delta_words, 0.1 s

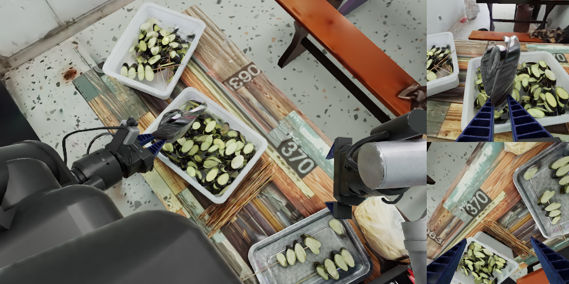R 268 687 156, 3 99 14, -10 15 -98, 102. L -139 745 283, 63 45 64, 73 -4 -69, 22. Camera 930, 0 94 34, 100 0 0

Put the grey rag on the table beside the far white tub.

R right 0 tipaway 0 open 1 L left 24 down 2 away 7 tipnear 1 ccw 4 close 6
